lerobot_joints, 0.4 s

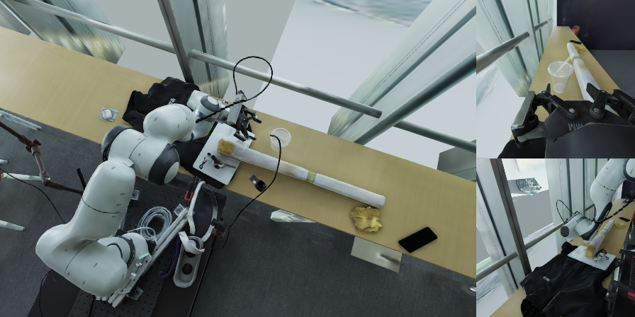R joints -8 63 0 -80 -84 116 -41, 676 -301 147, 4 -91 -41, -100 -5 1, 88. Camera 229 -366 1270, 25 9 -96, 36 -93 0
{"j1.pos": -8.1, "j2.pos": 63.4, "j3.pos": 0.0, "j4.pos": -79.5, "j5.pos": -83.6, "j6.pos": 116.3, "j7.pos": -41.0, "grip.pos": 100}

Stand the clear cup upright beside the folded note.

{"j1.pos": -7.9, "j2.pos": 64.6, "j3.pos": 0.2, "j4.pos": -78.1, "j5.pos": -85.0, "j6.pos": 115.6, "j7.pos": -40.5, "grip.pos": 100}
